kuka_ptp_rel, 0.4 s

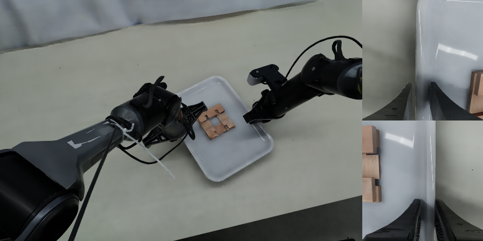R joints 2 112 -60 30 38 -39, 347 -207 47, 9 33 -94, 36 -89 -27, 13. L joints -40 124 -82 -5 40 -63, 333 -9 48, 14 -19 -97, 38 -90 23, 13. Camera 78 21 653, 42 -6 -90, -13 -99 0

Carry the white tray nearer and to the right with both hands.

R: PTP_REL {A1 -6.98, A2 -5.31, A3 13.29, A4 5.45, A5 -4.14, A6 -13.71}
R: GRIP(0.0)
L: PTP_REL {A1 -8.94, A2 0.14, A3 3.43, A4 3.55, A5 -3.70, A6 -11.43}
L: GRIP(0.0)
